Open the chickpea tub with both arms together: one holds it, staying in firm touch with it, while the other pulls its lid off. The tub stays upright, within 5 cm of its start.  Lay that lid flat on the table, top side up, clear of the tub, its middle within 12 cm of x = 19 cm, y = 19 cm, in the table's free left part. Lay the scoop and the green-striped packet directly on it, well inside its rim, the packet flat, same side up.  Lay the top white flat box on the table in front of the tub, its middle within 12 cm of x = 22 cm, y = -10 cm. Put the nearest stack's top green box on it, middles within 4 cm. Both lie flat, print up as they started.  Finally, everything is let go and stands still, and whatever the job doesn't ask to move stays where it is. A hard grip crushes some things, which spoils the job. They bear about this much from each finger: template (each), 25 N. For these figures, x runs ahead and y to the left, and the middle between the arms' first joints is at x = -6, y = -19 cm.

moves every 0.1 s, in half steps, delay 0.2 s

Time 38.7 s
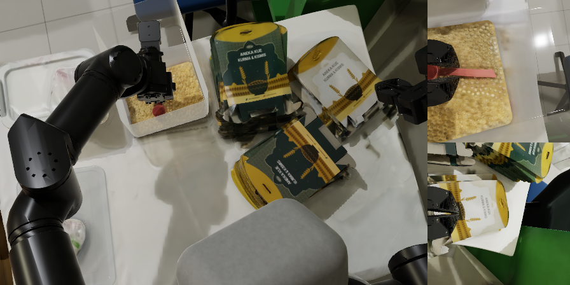C577 R589741341470581551586500550000e627696236 L463775345496599515600503508013e436671274

L497502497
L497502497
L497502497
L497502497
L497502497
L497502497
L497502497
L497502497
L497502497
L497502497
L497476497
L497448497
L501408504
L506378511
L507366514505500497500
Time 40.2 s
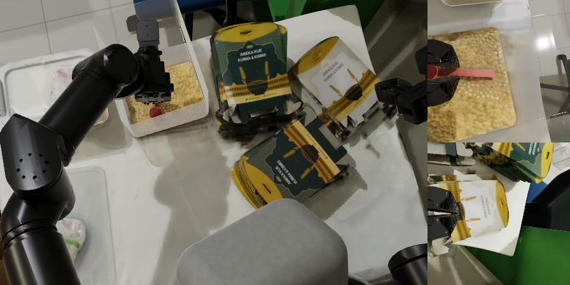C577 R589741341470581551586500550000e627696236 L462769342494599513600505508013e433669273

L506366511
L490378498
L477390485
L442436448
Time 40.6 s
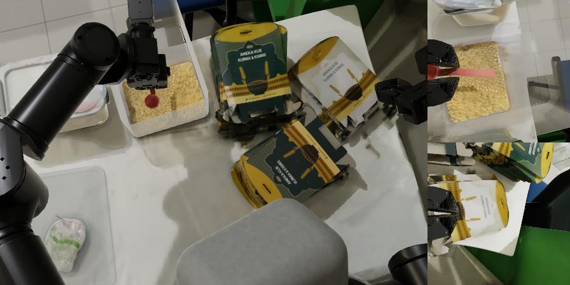C577 R589741341470581551586500550000e627696236 L462745342495599513600504509013e424660271

L419472421e393468421
L405496403502506498500e396472407
L407498403502512500500
L417516412500532500500
